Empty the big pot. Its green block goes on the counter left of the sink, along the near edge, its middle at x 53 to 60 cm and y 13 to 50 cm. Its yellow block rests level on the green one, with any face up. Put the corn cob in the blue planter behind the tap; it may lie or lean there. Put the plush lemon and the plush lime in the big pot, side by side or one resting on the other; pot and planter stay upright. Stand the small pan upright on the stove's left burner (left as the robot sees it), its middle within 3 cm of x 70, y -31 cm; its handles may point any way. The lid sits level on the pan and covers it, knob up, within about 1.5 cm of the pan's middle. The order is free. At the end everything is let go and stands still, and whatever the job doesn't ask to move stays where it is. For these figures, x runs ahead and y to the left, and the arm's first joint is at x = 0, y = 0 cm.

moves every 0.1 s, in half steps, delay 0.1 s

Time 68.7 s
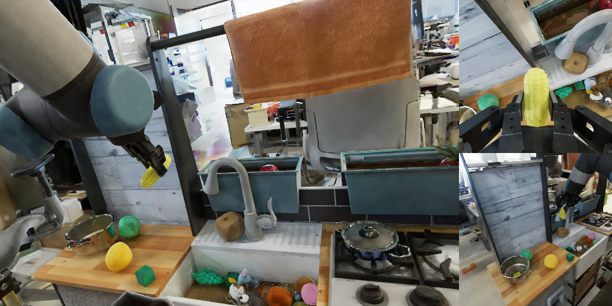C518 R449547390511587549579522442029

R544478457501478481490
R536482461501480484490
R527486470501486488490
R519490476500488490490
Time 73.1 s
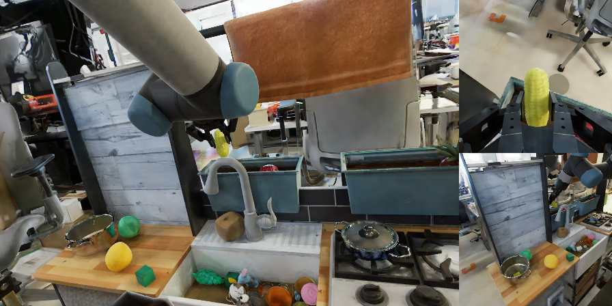C518 R483548423509581558599489500029

R497520505
R496518502
R496518499
R495520497
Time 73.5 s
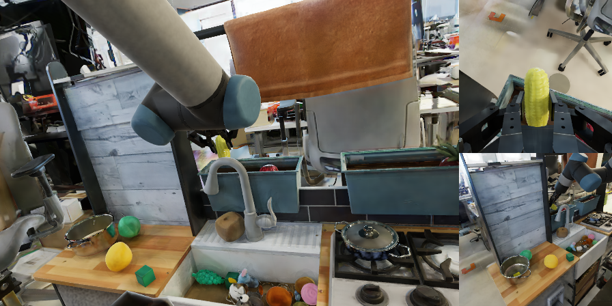C518 R483552423509581558599489500029

R495518497
R495518497
R495520497
R495518497
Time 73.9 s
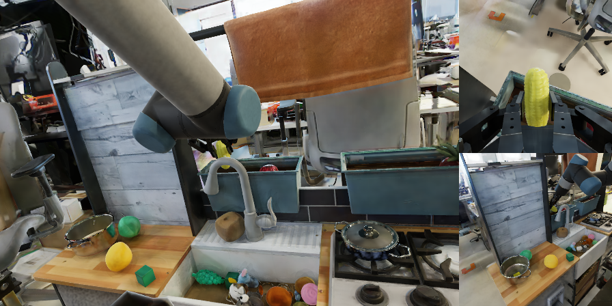C518 R483555423509581558599488500029

R495516497
R495514497
R497514498
R497512498
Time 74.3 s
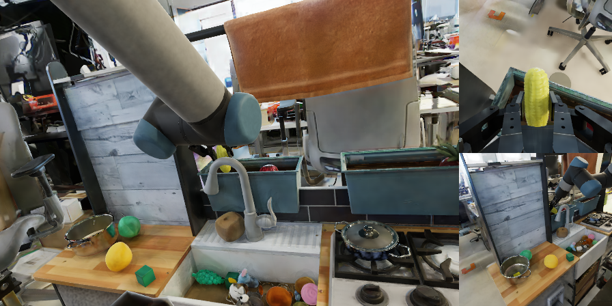C518 R483557423509581558599488500029

R497512498
R497510498
R497508498
R497508498
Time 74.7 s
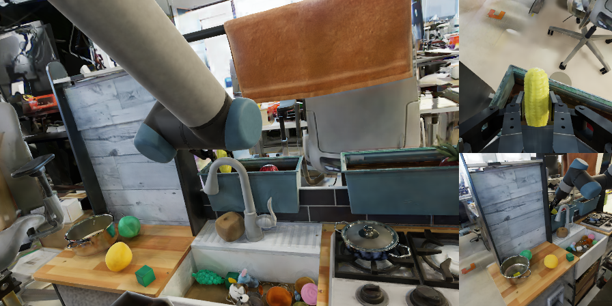C518 R482559422509581558599489500029

R497508498
R497508498
R498508496
R498508496
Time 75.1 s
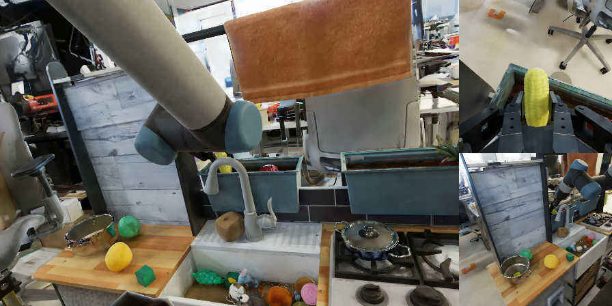C518 R482560422509581558599488500029

R497508498
R497508498
R497508498
R497508498
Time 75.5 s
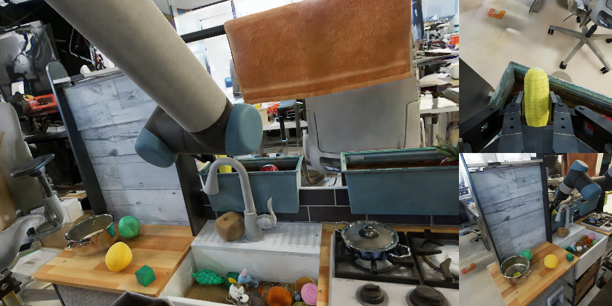C518 R482561422509581558599489500029

R497508498
R497508498
R497508498
R497506498
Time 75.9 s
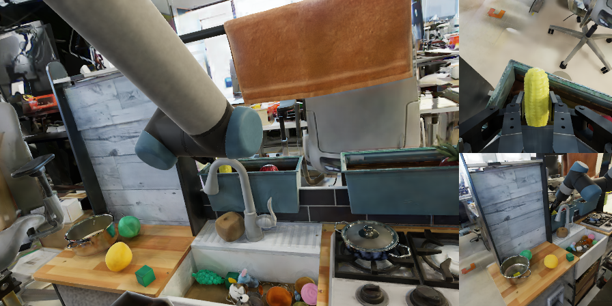C518 R482562422509581558599488500029

R498504499
hold
hold
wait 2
R498500499500500500515
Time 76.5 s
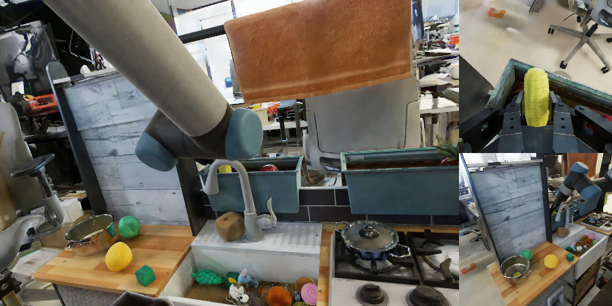C518 R482562422509581558599489500029

R498498499500500500515
R500498500500500500515
R500496500500500500509
R500490500
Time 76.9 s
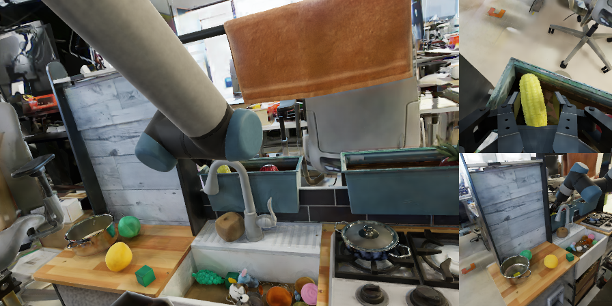C518 R482563421509581558599489500044

R500482500
R500472500
R498468499
R499464497
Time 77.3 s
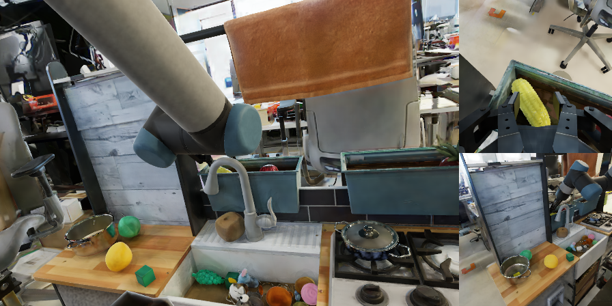C518 R482560421509581558599489500044

R498464496
R499464494
R497466493
R498466492
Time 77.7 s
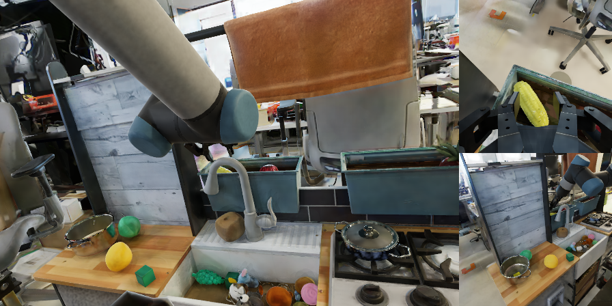C518 R481555421509581558599489500044

R497464491
R498464489
R496466488
R498476492
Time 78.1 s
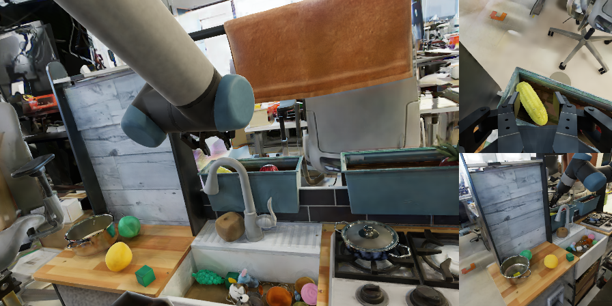C518 R481550419509581558599489500044

R501486496
R503494499
R503494499
R503494499
R503494499
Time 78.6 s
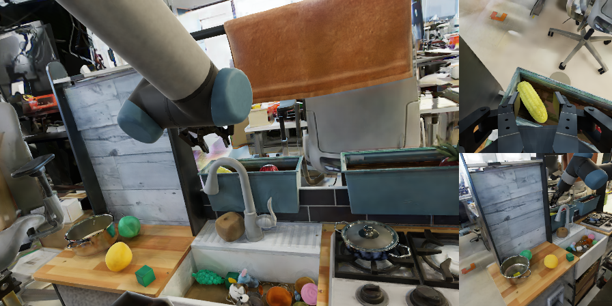C518 R480548418509581558599489500044

hold
hold
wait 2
R495494489
R483476462
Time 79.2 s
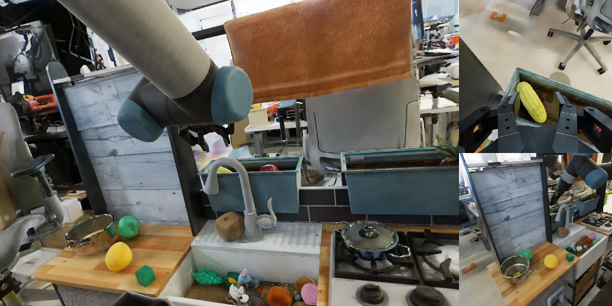C518 R480547418509581558599489500044

R464454422
R444436382
R426432356
R415436341
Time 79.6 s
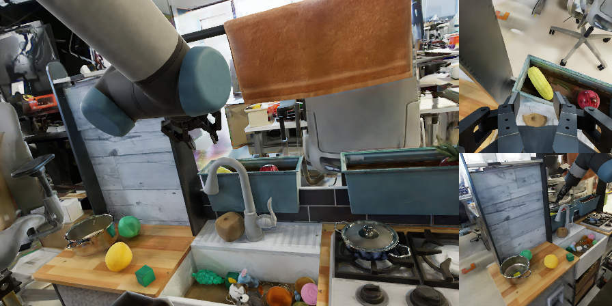C518 R473539402509581558599489500044

R410448340
R415464351
R430478380
R454488422
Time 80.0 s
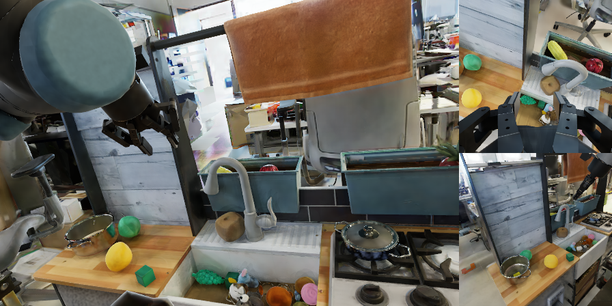C518 R457531374509581558599489500044

R481494468
R497498493
hold
hold
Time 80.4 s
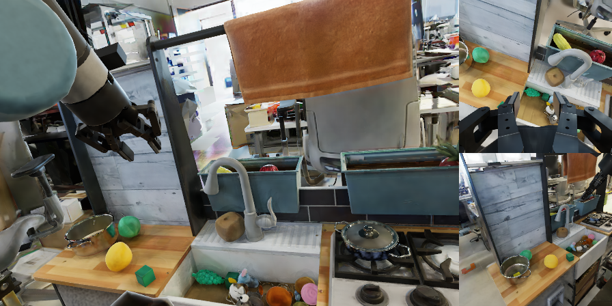C518 R453530367509581558599489500044

hold
R498504506
R491512523496502507500
R479524549490504515500
R464538575484508523500
R447552592478510529500
R428564606471512531500
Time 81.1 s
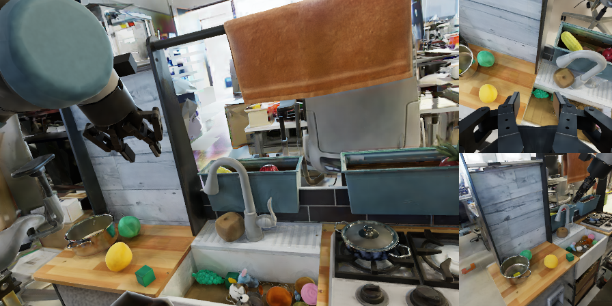C518 R449534376503585553600498497044

R407574611464514531500
R386582611461516529500
R366590605458518527500
R351594595455520520500
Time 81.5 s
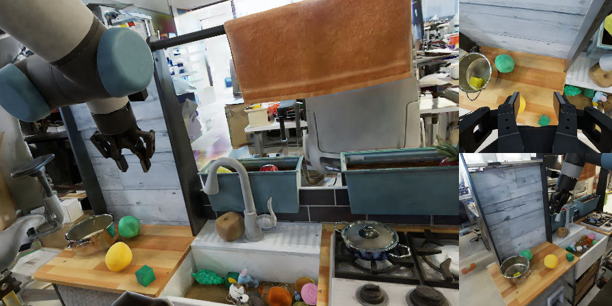C518 R432547396490594533598516486044

R340596580453520516500
R336594560453518509500
R338592542455518506500
R347584526460516499500
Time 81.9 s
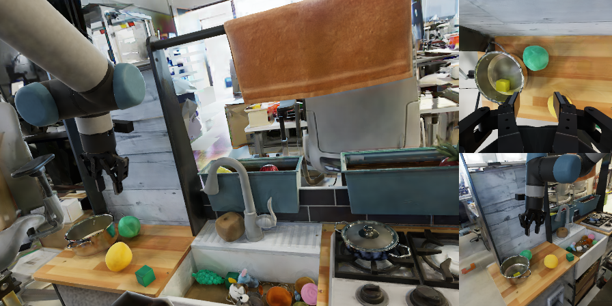C518 R403564411483598507593518468044

R361576512463514497500
R381562501470510494500
R410548497477508494500
R444532493486504495500
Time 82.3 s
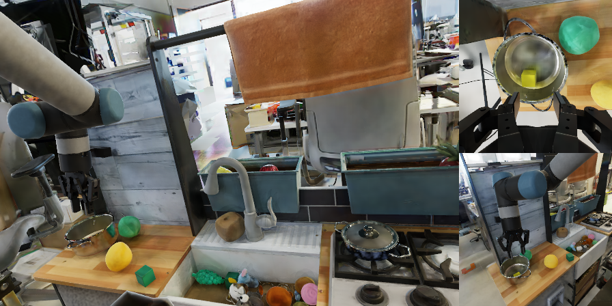C518 R380576413484598487590509458044

R475518495494502498500
R491508496
R495506497
R497504498
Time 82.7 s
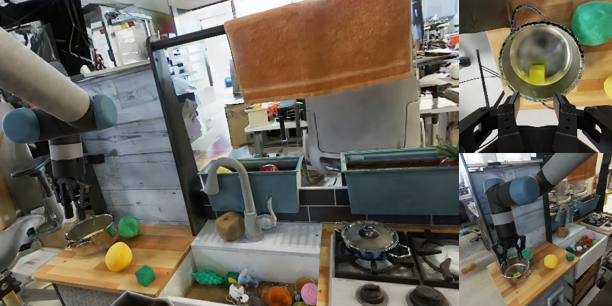C518 R375578413485598484590506456044

R497504498
R497504498
R497502498
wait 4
R499514502
R499526502502500501500
R499532504503498502500
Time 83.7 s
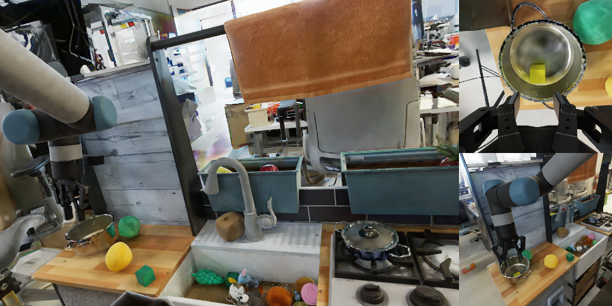C518 R375580413485597483590506456044

R499530504
R499532504503500502500
R501532503
R503522502
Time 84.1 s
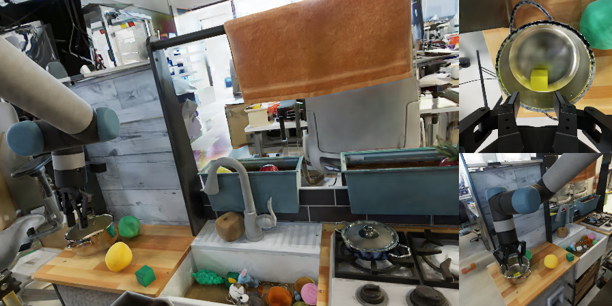C518 R374586413484598485590508457044

R504520501
R503520502
R503522502
R503520502
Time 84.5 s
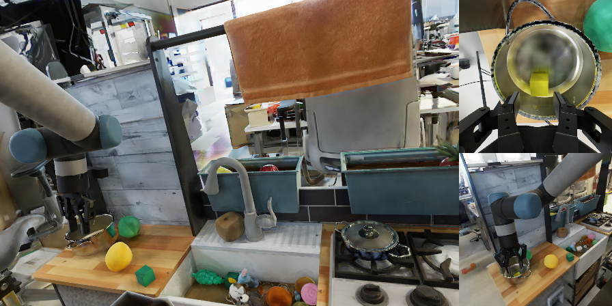C518 R374590413484598485590508457044

R503518502
R503516502
R502514504
R502512504
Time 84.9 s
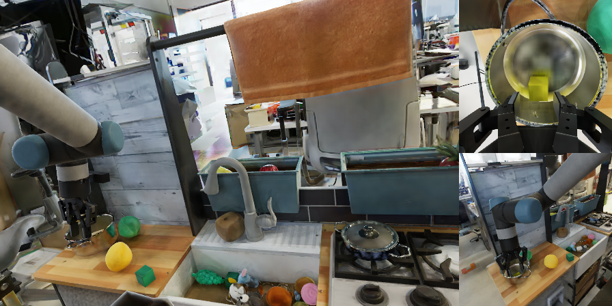C518 R374593413484598485590508457044

R502512504
R503510502
R503510502
R503508502
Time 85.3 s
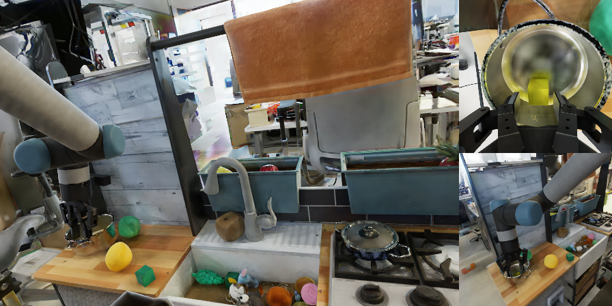C518 R374595413484598485590508457044

R503508502
R503508502
R502508504
R502506504
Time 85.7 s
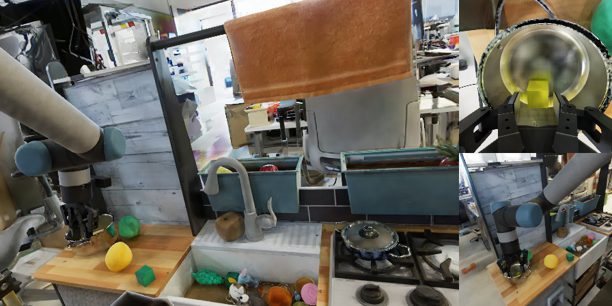C518 R374597413484598485590508456044

R502504504
R503504502
R503506502
R503506502
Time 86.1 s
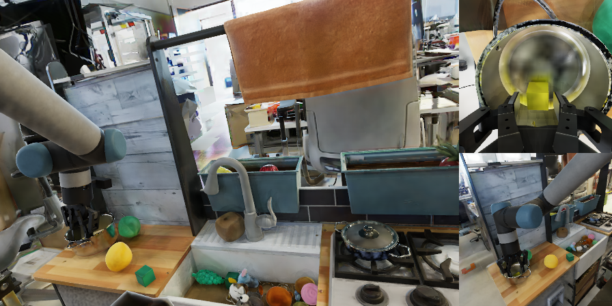C518 R374597413484598485590508456044

R503506502
R503504502
R503504502
R503506502
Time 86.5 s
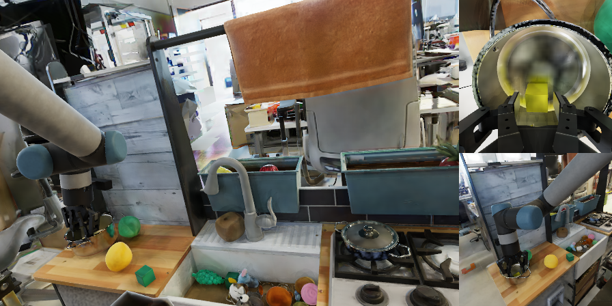C518 R374598413484598485590508456044

R503506502
R503506502
R503502502
R504502505
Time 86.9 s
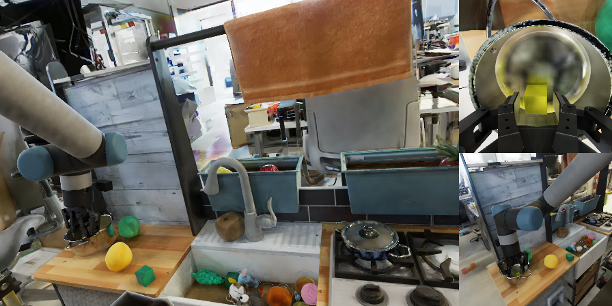C518 R374599413484598485590508456044

R504500505
R503500502
hold
R503498502
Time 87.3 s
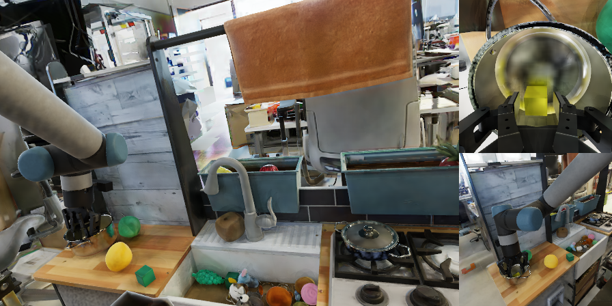C518 R374600413484598485590508456044

R502498504
hold
hold
hold
R500498500500498500460
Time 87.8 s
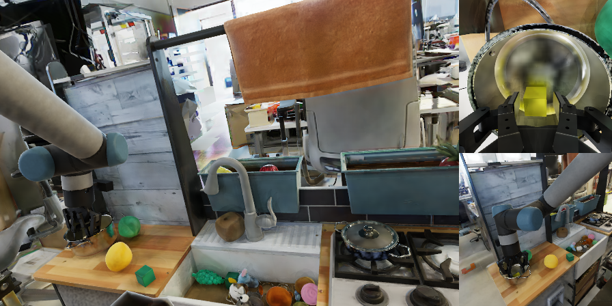C518 R374600413484598485590508456044

R500498500500498500460
R500498500500500500460
R500498500500500500472
R500498500500500500472
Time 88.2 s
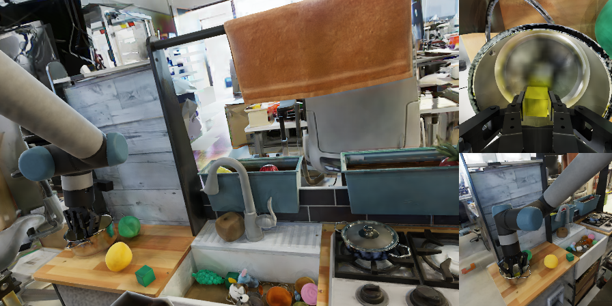C518 R374599413484598485590508457028

R500498500500500500472
R500494500
R500490500
R500480500
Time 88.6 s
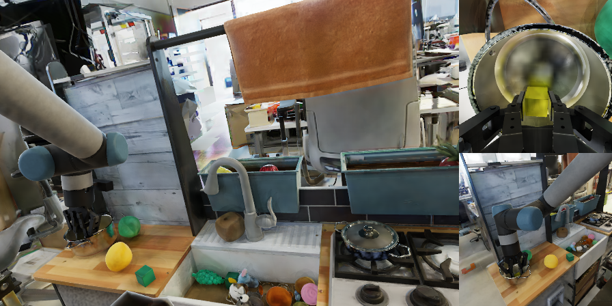C518 R374599413484598485590508457028

R500472500
R500466500
R500466500
R500464500
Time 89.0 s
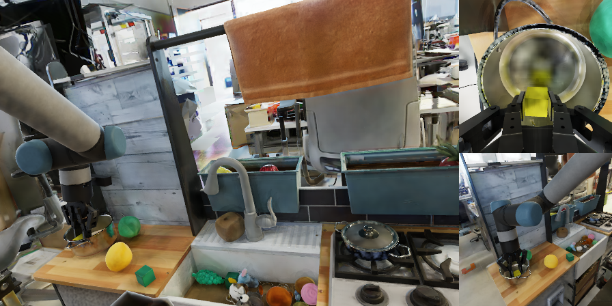C518 R374595414484598485590508457028

R500464500
R501464498
R501466498
R501466498
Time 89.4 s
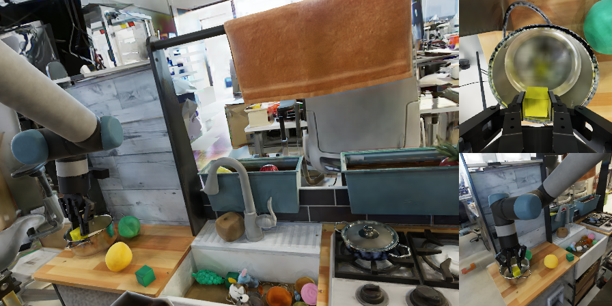C518 R374589414484598485590508457027

R500466500
R500464500
R500464500
R500464500
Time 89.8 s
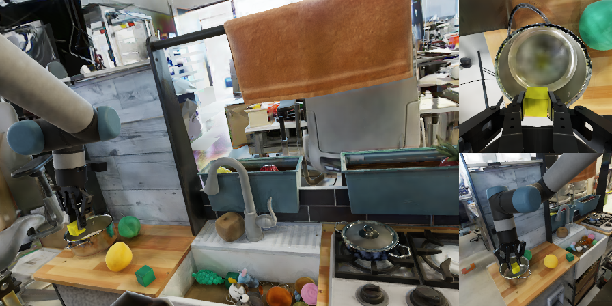C518 R374583413484598485590508457027

R500464500
R500474500
R500486500
R500496500
